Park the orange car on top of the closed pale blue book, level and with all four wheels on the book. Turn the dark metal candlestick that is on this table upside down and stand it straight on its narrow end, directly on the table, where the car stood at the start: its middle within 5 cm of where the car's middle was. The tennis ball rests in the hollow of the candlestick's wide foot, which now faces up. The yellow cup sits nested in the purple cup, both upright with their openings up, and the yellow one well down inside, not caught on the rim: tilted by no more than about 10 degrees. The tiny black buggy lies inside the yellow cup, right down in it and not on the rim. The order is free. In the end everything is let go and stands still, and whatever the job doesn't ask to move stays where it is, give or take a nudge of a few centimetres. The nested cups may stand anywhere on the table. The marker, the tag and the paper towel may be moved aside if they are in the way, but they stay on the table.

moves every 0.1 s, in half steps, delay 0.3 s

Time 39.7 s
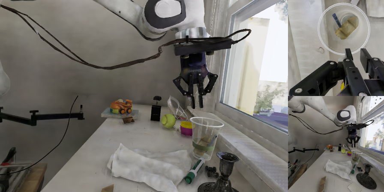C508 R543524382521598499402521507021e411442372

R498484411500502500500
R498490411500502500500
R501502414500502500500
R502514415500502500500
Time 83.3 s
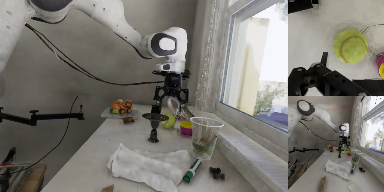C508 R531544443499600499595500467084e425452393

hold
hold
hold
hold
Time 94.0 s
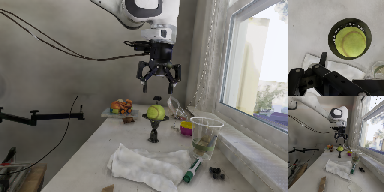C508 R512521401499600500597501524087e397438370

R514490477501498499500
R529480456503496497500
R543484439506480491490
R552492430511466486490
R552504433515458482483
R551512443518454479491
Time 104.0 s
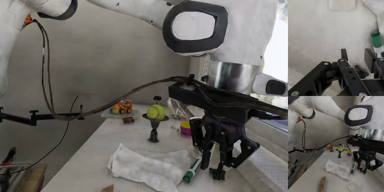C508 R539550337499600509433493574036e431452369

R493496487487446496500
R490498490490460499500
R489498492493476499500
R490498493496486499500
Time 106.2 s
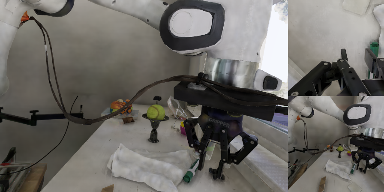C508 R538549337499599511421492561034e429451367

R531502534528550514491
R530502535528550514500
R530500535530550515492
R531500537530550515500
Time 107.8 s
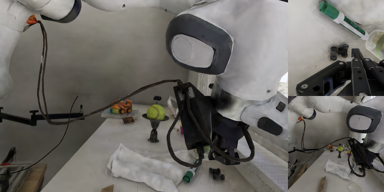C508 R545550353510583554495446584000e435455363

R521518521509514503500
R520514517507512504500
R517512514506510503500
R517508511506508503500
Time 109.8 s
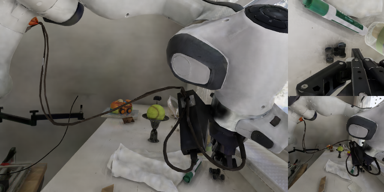C508 R548553356514581557503442581000e437457363

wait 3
R499512507
R502524516
R503534523
R504542527
R504532521
R506522511
R504510504
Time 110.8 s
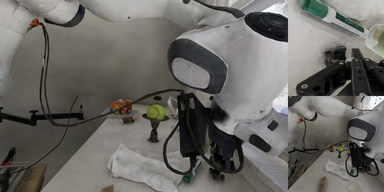C508 R548556359512581558504441581000e438458364

R503504500
R503502500
hold
R501502490499504496500
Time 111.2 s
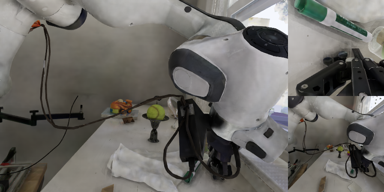C508 R548558361511581558504442581000e439459365

R498500479497508497500
R496496468493518499500
R494494458489528503500
R487496453487536507500
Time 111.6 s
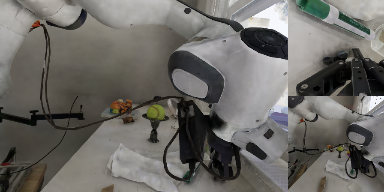C508 R549559360513581557504442582000e439459365

R480496455485540510500
R476496456483542511500
R470494459482542513500
R466494461483534514500
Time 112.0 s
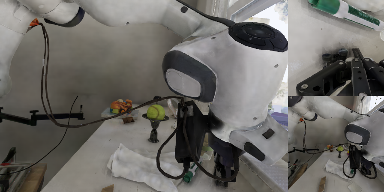C508 R551559354521584551515446583000e437457365

R460494461483524514500
R459494462483514514500
R459494459482508516500
R460494461482504516500
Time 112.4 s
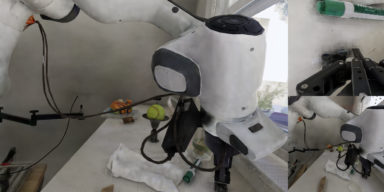C508 R549559348526588540533453582000e433454367

R460494461482502516500
R470494473487500513500
R476494485492500509500
R482492493496500507500
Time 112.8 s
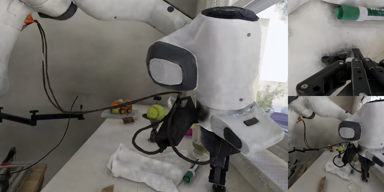C508 R545559342522592533539461583000e431452367

R482492496496502507500
R480472492489488511500
R477450489483474517500
R482440490482462516514
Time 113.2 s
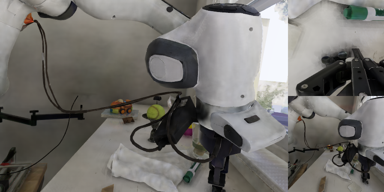C508 R544560340521593530540464584000e431452367

R491436489482458513506
R494454486484452507508
R494474486486448503500
R494488486487446501507
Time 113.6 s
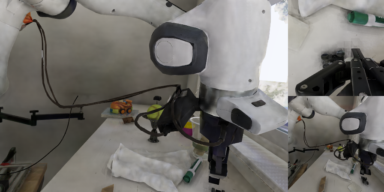C508 R541555339512596525531472591006e430452367

R494496486487446501500
R499500487489444500507
R501500487489444500500
R501500487489444500507
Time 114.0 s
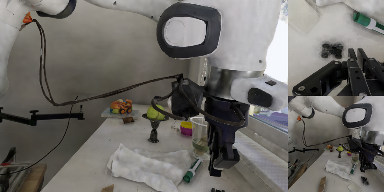C508 R540550338506598521508478597012e430451367

R503502486489444500500
R504502484489444500507
R503502483489444500500
R504500482489444500507
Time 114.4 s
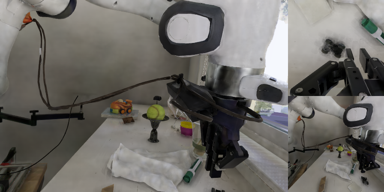C508 R539550337503599516479484596021e430452368

R504500482490444499500
R504498482490446499507
R504498482490446499500
R504498482489446497507
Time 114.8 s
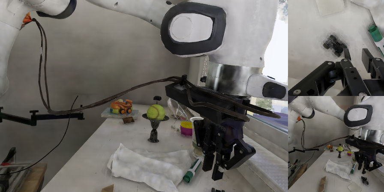C508 R539551337501599512456489589027e430452368

R506498483489444497500
R506496483490444496508
R504496484489444494500
R504494484489446494507
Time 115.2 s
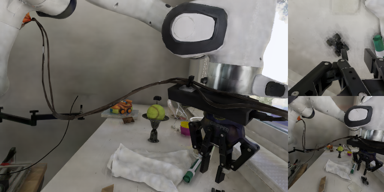C508 R539551336499600508435493575034e430452368

R500494486489446494500
R496494490493460496500
R494494492497474497500
R494494492499486499500
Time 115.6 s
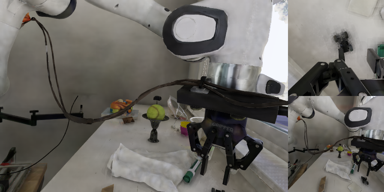C508 R540551334499600502417498556042e430452368

R494494492499492499500
R496494493499494499500
R496494493
R497494494
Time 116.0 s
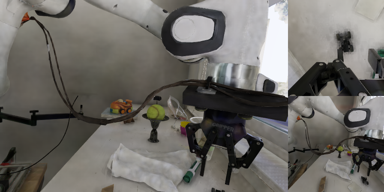C508 R540551334500600501411499546044e430451368

R497496494
R499498499
hold
hold
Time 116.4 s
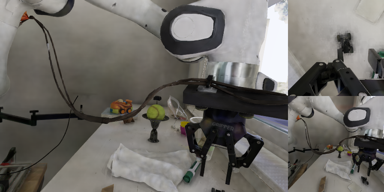C508 R539551333500600500410500544044e429451367

hold
hold
hold
hold
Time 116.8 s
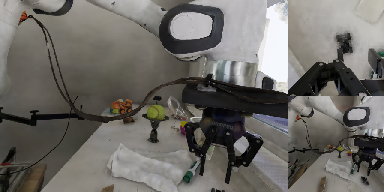C508 R539551333500600500410500543044e429450367

R504508490499488499500
R510514482497476494500
R511526480497472494500
R510534482499474496500
R507544487499484499500
R507552493500490500500
R508542497
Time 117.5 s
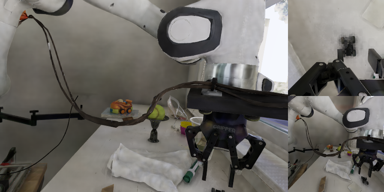C508 R540553331503600499405503532044e429451366

R508530500
R508516500
R508508500
R507506499
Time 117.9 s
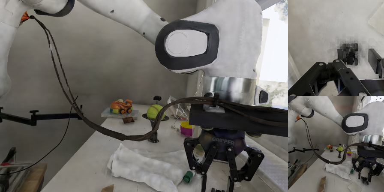C508 R540558330503600499404503528044e430451366

R507506499
R508506500
R508504500
R509504503501502499460
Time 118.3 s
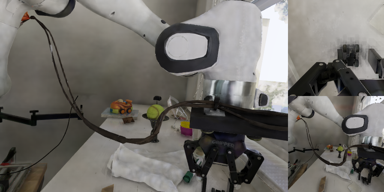C508 R540558330503600499404503528044e431452366

R509502503501502499460
R507500501501502499460
R506498500501500499469
R503498500500500500476
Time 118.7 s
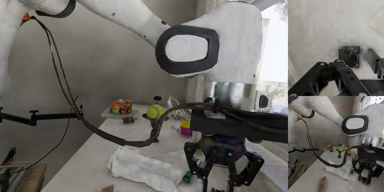C508 R540559330503600499404504528036e431452366

R501498499500500500476
R500498500500500500476
hold
hold
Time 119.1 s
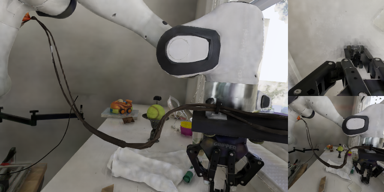C508 R541559330504600499404504528024e431452366

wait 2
R497490500
R497480500
R496462501
R493446501
R486430509
R477420514
R475438511
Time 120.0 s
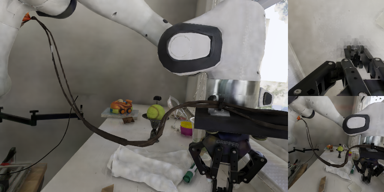C508 R542557330505600499404505528024e431452366

R476460507
R477480503496502504490
R479494502494502506490
R479498502494502506490
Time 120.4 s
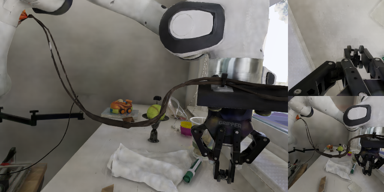C508 R542547332506600501404506528024e428450366

R480496500494502506490
R483496503496502504490
R486494503
R489494503
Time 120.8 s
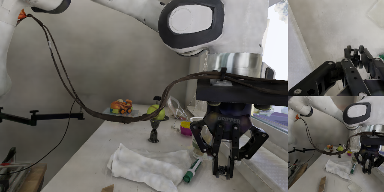C508 R541547331505600500404505528024e427450366

R492496500
R493498499
hold
hold
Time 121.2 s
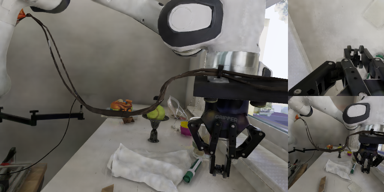C508 R540546332504600499404504528024e427449366

hold
R504502499
R506502500
R506502500
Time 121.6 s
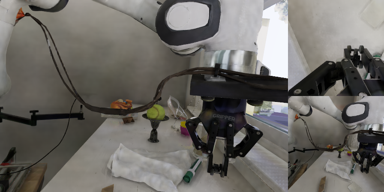C508 R539546332504600499404504528024e426449366

R504502499
R504502499
R504502499
R504472499
R506444500
R504418507500502500490
R500402514500506500490
R496410538501514501490
R493424558500522503490
R491448578500528503490
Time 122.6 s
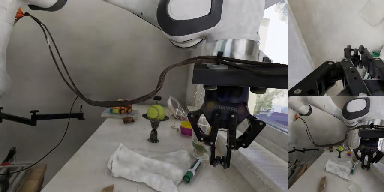C508 R540538332504600499404504529024e424448366

R489466588500532503490
R489480593500534503490
R486488593501534504490
R484494593501536504490
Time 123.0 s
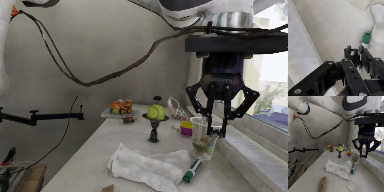C508 R540529341505600499408504539024e421446367

R482494592501536504490
R484494593500536503490
R485494592500536503490
R488494592501536501490
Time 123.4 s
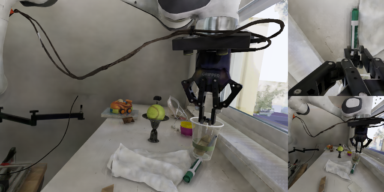C508 R539528357503600499418503557024e419445371

R491494592501536501490
R495494591500536503490
R498494591500536503490
R506492590500536503490
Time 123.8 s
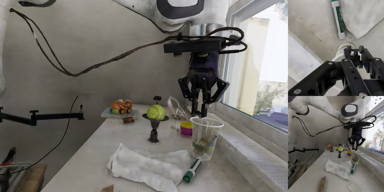C508 R539527370503600499428503569024e418445373

R513492589500536503490
R522492589500536503490
R527496589499536504490
R533502589499536504490
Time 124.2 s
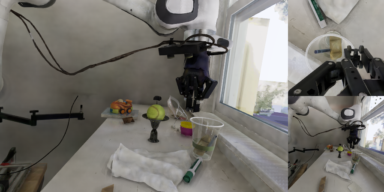C508 R538526386503600500444502583024e418445376

R536506592500536506490
R537512593500536506490
R539518595501534504490
R537530593501532504490
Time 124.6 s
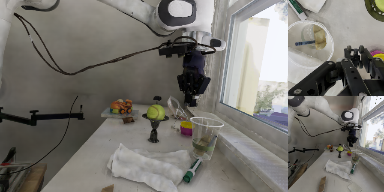C508 R540525397503600499458502591024e421447380

R533540592503528506490
R527552578504522504490
R520558562506514506490
R517556548507510504490
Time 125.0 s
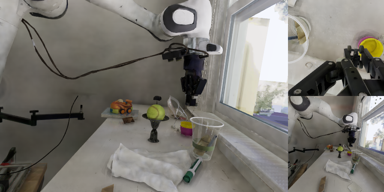C508 R544528410503600498473503596024e426450385

R517538534506506503490
R517532528507504501490
R516528527507502501490
R513528527507502501490
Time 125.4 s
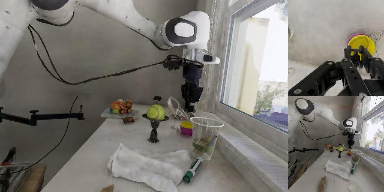C508 R545536418501600497480504598024e430454388

R513528527507502501490
R510528527507502501490
R510528527507502501490
R509528525507502501490
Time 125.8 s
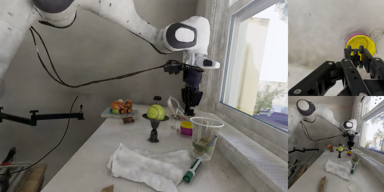C508 R546539419501600497480504598024e431455389

R509528525507502501490
R509522523507502501490
R506516520507504501490
R506512517507504501490
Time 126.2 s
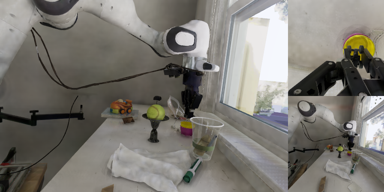C508 R546542421501600496480504598024e432456390

R506510517507502501490
R506510517507502501490
R506510517507502501490
R506508514506502500490
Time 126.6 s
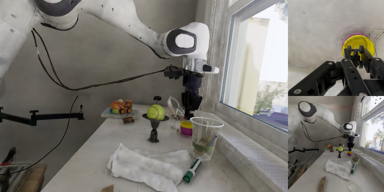C508 R547543421501600496480504598024e433457390

R506506508
R506502503
hold
R504498499
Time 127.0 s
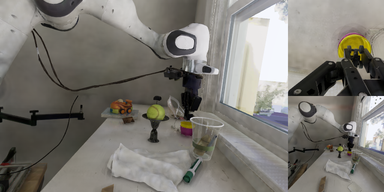C508 R547544423501600499481502598024e433457391

hold
hold
hold
hold
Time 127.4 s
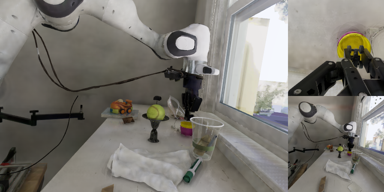C508 R547544423501600499482501598024e433458391

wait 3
R497518500
R494532500
R494538500
R494530500
R494518500
R493508499
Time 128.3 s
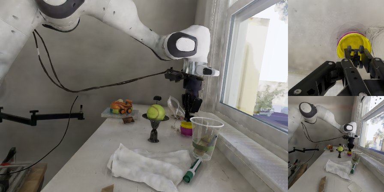C508 R548546423500600499481501598024e434458391

R493502499
R493500499
R493500499
R491500497500500500514
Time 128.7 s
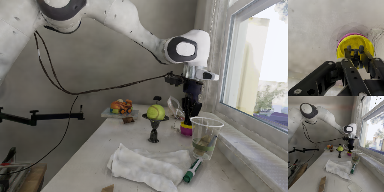C508 R548549424500600499481501598024e435459391

R490500499500500500507
R490498499500500500507
R493496499
R493496499
R496496499
